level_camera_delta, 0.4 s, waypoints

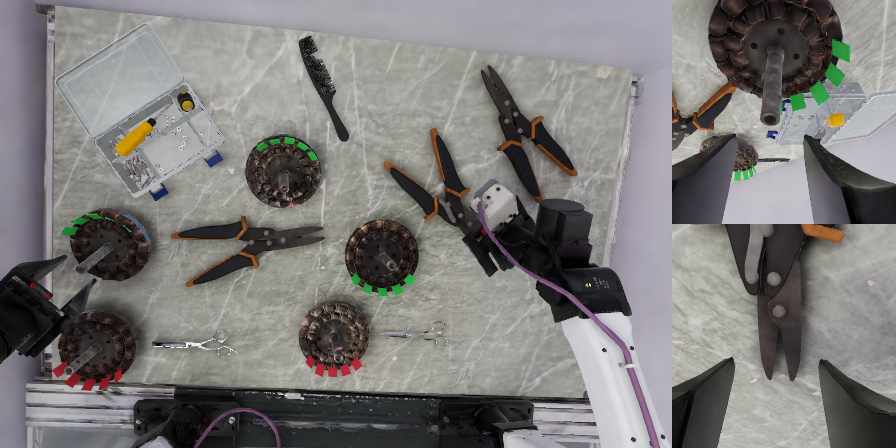R 345 737 -106, -23 94 25, 75 1 66, 63. L -356 647 -148, 5 98 21, -69 -12 72, 50. Camera 804, 8 99 -11, 100 -8 0

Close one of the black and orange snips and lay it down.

R502553499499500500501 L500500500500500500501
